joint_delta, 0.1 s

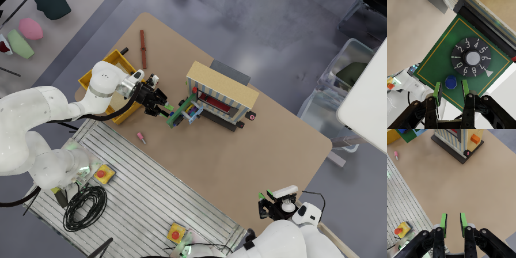R joints -54 -38 28 -132 49 91 -86, 424 -386 307, 20 48 -86, 81 -58 -14, 23. L joints -17 -2 10 -139 -92 107 5, 474 111 193, 9 -98 -17, 69 -6 72, 36. Camera 361 -111 1267, 11 8 -99, 59 -81 0

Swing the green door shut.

R500500500500500500500499 L517485514499546484496499
